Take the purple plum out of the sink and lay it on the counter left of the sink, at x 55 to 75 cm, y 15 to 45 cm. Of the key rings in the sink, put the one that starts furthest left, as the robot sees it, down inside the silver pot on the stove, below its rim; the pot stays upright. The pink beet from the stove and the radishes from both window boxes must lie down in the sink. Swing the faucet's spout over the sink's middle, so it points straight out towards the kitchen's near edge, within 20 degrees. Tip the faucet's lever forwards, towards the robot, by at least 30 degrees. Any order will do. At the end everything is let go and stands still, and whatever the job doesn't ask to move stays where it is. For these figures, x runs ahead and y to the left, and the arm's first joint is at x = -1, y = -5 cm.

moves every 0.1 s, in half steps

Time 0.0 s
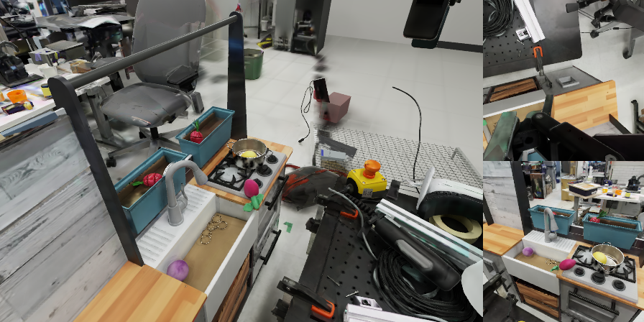C537 R537519315487596474445471422091e658472295

R490522508502498500492
R480542516506498502492
R463580527510498502494
R451612535512500502500
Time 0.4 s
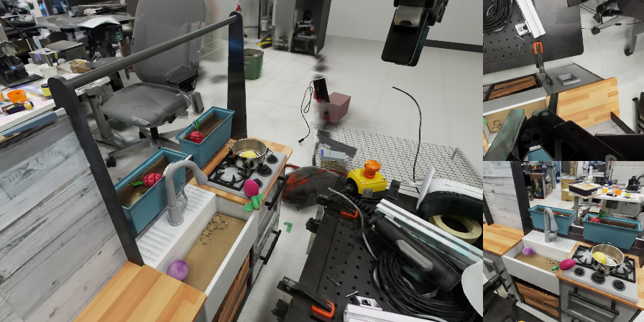C537 R534523316486596475445472422083e657471295

R441640541514500500500
R437658546516500500500
R433666548516500500500
R431668552518502500500
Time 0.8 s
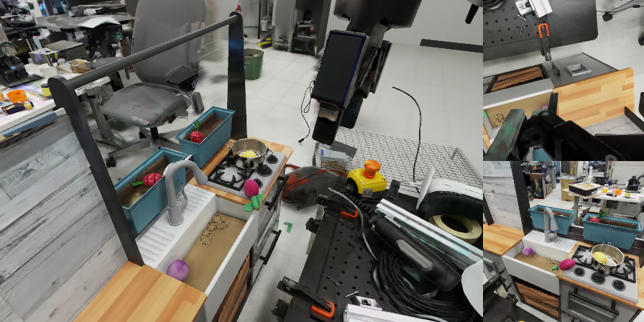C537 R525545321484597481444476421083e649466298

R431668554516500500500
R431668556516500500500
R423666556514500500500
R413666556512498502500
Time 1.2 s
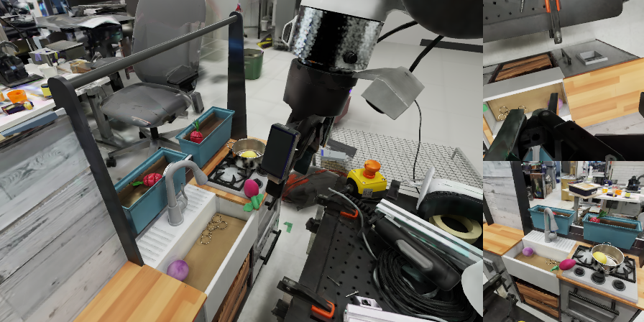C537 R513572329482598490442481421083e627458304

R411668556510498502500
R413672558506498502500
R413674560506498504500
R410674564504498506500
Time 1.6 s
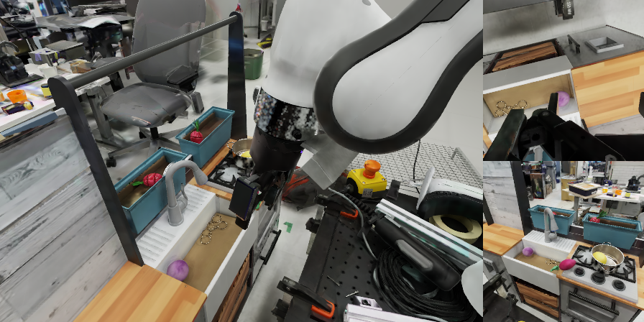C537 R504594335480598495441484421083e603457314

R408670562502498506500
R405668558500498506500
R403660556498498508500
R403654554496498508500
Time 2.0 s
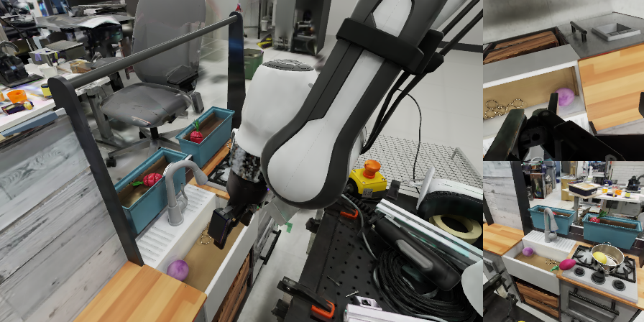C537 R492620344476597496442482421083e574469331

R399654558492498508500
R395656561490498508500
R392658567488496508500
R390660571486496508500
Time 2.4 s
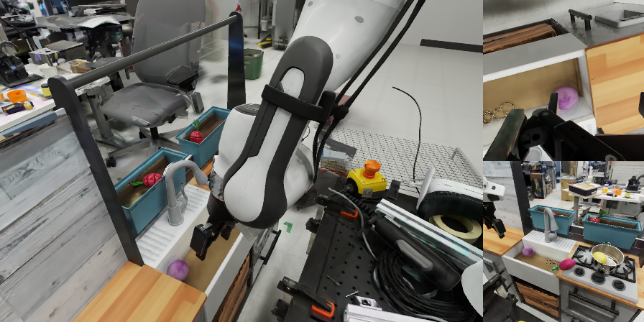C537 R480641352474596492442478421083e558488345

R384658577484496508500
R382656581480496508500
R382650583478496507500
R384642585476496507500
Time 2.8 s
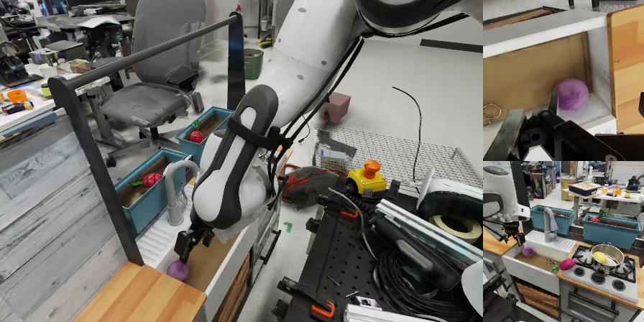C537 R466662363472595483443470423083e551512358

R398624577480496504500
R412610568484494502500
R441584541488496500500
R466562517492498498500
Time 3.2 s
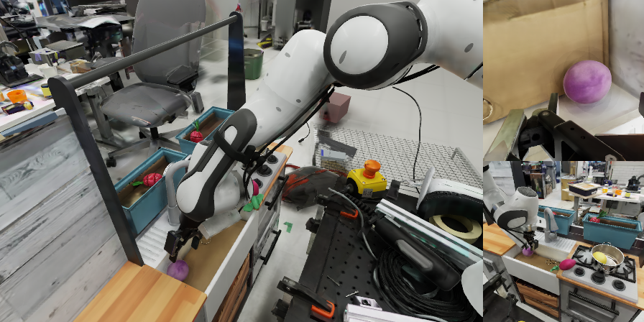C537 R457677373472593476443464426083e549532363

R482538504
R488520498
R490508496
R494502498
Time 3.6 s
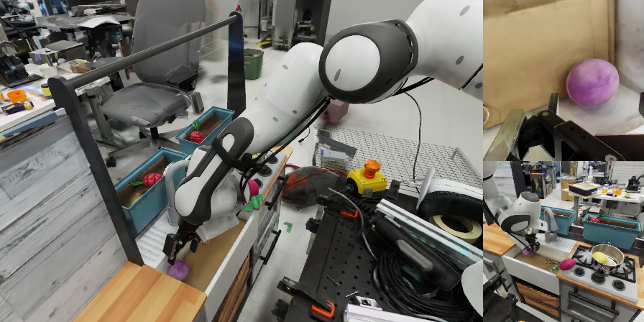C537 R455680373472593476443463426083e549537363

R496502498
R498504498
R500504498
R500504500
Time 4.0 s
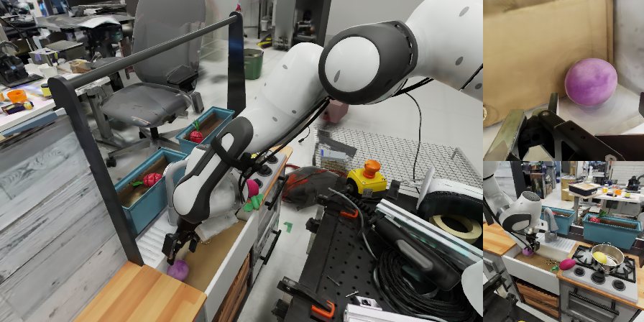C537 R455680373473593474444463426083e549538363

hold
hold
hold
hold
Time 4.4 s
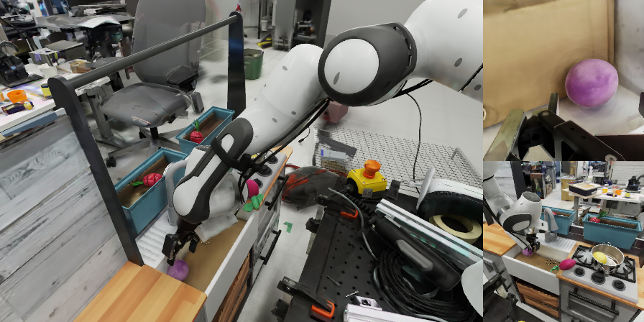C537 R455681373473593474444463426083e549539362

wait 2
R490520502
R478542505502500500500
R474556501
R474566497
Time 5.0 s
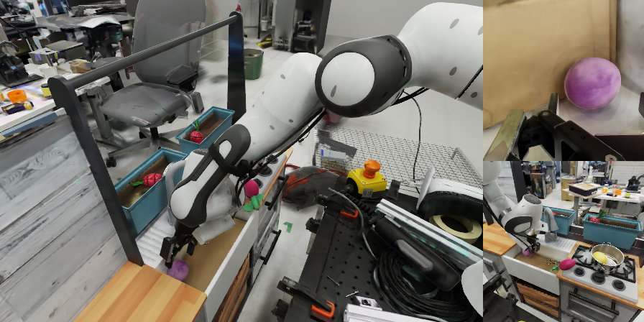C537 R453684372473593474445463426083e548543361

R478564495
R482558494
R492542494
R500528496
